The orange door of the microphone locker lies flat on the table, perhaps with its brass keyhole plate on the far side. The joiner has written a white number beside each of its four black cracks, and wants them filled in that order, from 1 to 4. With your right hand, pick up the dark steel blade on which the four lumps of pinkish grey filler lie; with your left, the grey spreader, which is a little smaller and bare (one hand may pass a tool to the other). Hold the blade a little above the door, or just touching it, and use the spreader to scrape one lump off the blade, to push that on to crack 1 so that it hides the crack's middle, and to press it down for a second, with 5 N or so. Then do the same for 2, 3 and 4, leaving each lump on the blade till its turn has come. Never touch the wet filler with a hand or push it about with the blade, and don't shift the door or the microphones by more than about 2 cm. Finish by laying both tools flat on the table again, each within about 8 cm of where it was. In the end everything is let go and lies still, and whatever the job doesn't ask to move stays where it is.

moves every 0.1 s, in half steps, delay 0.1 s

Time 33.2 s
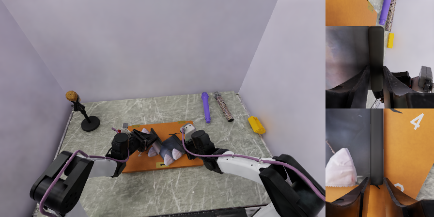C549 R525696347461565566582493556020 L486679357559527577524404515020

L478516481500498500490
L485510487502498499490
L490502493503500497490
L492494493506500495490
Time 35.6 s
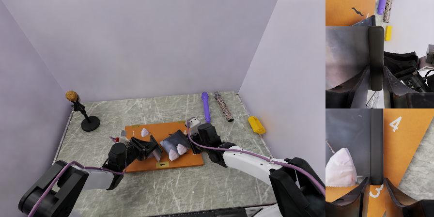C549 R531690351463566565583491555020 L487678347560524576522403513020

R497474503503496505490 L483586472472496511490
R497478503 L483586472472494511490
R497488503 L483586472472496511490
L484580475472496511490
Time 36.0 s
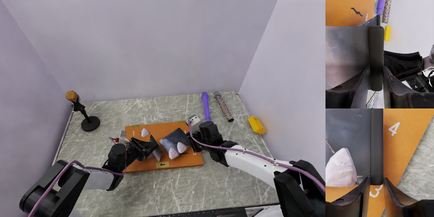C549 R531686351461564566582492556020 L486678346560523577521403513020

R501508498 L484580475471496512490
R501508498 L486580475471498512490
R501508498 L486580475471498512490
R502506499 L486582475471498512490
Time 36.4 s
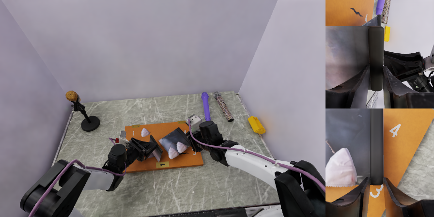C549 R531686351460564566582493557020 L486678346560522577520403512020

R502506499 L486582475471498512490
R502506499 L486580475471498512490
R501506498 L486580475469498512490
R501506498 L486580475469498512490
R502506499 L486580475469498512490
R502506499 L486580475469498512490
R501506498 L486580475469498512490
R502506499 L486582475469498512490
R502506499 L486580475469498512490
R502506501 L486580475469498512490
R502506501 L486580475469498512490
R500506500 L486580475469498512490
R500506500 L486580475469498512490
R501506498 L486580475471498512490
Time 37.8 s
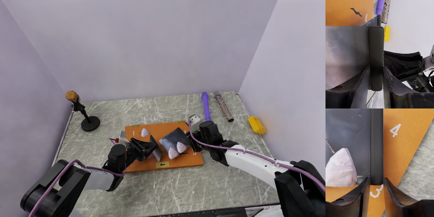C549 R531686351460564566582493557020 L486678346560522577520403512020

R500504500 L486580475471498512490
L486582475469498512490
L486582475469498512490
R504498499 L492552485481498507490
R510494501 L495522494492498500490
R534488512 L499496502502498494490
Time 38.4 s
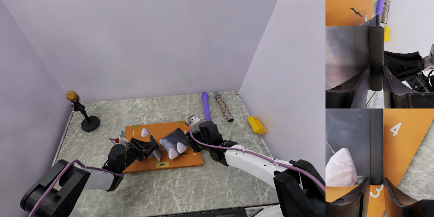C549 R531687351460565565582493557020 L486678346560522577520403512020

R556484521504500501490 L502472507509498490490
R584484533506504502490 L502460509511498491490
R599484539508506502490 L502450509512498489490
R588496534510504503490 L502446507509498492490
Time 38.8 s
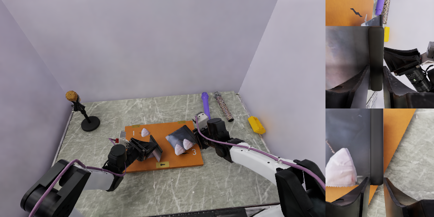C549 R541687356464564568585492553020 L486678346559522578519403513020

R572504531512504503490 L502444507506498493490
R534524518509498505490 L502426507506498493490
R509538511505496504490 L504412509506498495490
R494544500501494504490 L508388517508498494490
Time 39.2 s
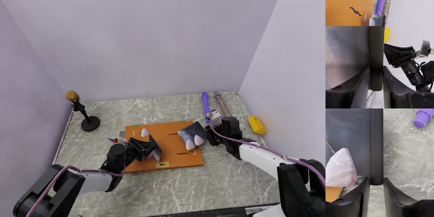C549 R554688360469562572588490546020 L485676346559523578519403515020

R491538495497494503490 L510370522510496495490
R490516497501494504490 L529360529510492493490
R491500504503494503490 L544360534510488495490
R491496502503496503490 L577374543508486494490
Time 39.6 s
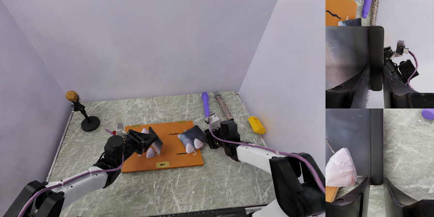C549 R555695360468564570588491547020 L488660348557521579519403512020

R492498500 L597386553508484494490
R492498498 L618410561506482493490
R492500498 L628436567504482493490
R492500498 L626466562502482492490
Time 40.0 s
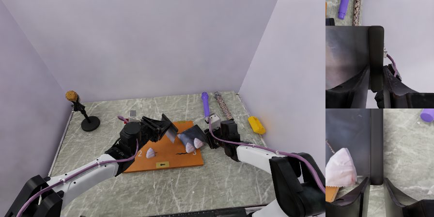C549 R555695360468563571587491548020 L505646354555518581518402510020

R494500498 L619476557505484491490
R496498499 L592496548507488490490
L572508540510490488490
L542516529510494488490
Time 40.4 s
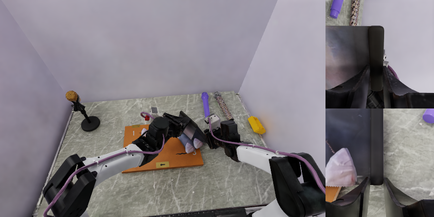C549 R554695360467563570587492549020 L523649360552521583520403513020

L525506522510494486490
L525490520513496483490
L527484520515498484490
L533500522513498485490
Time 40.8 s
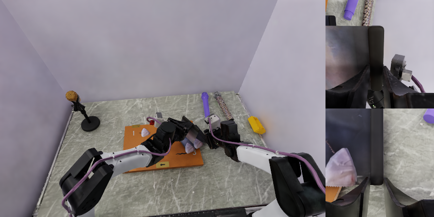C549 R554695360466563570587492549020 L528662362550525583523404516020

L535512523510500488490
L530502519510498488490
L526484518512500487490
L520454516515498484490
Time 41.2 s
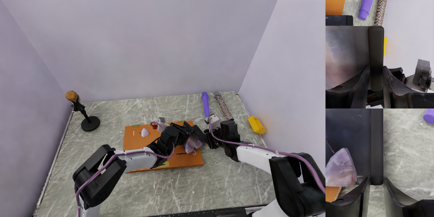C549 R554695360466563570587492549020 L530674363549530582526405519020

L520438518516498482490
L518436518516498482490
L516438515516498482490
L516440515516500482490
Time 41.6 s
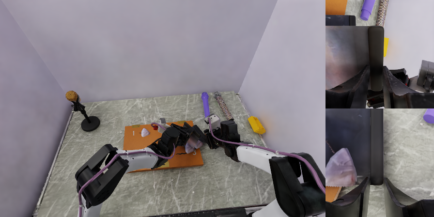C549 R554695360466563570587492549020 L531675363549530582526405519020

L516440515515500484490
L515446513513500485490
L512460510510500488490
L505478504504500493490
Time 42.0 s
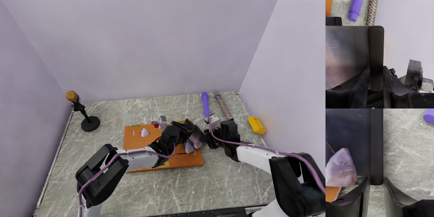C549 R554695360466563570587492549020 L532669365550523583521403514020

L502496501
hold
L498504499
L500504500
